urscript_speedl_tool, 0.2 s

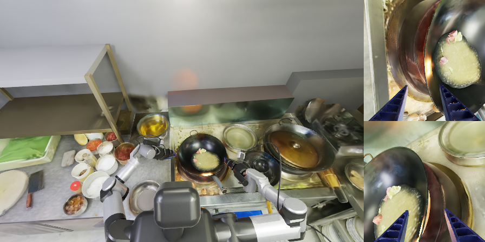R 318 1049 584, -16 53 83, 90 43 -10, 54. L -86 1055 617, 56 75 34, 79 -61 5, 49. Camera 1227, -2 73 68, 100 2 0

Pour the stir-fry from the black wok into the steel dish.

speedl(in_tool([-0.003, -0.004, 0.005, 0.00, 0.00, 0.00]), a=5) # right
rq_move(123) # right
speedl(in_tool([0.019, 0.014, 0.026, 0.03, -0.01, 0.06]), a=5) # left
rq_move(132) # left
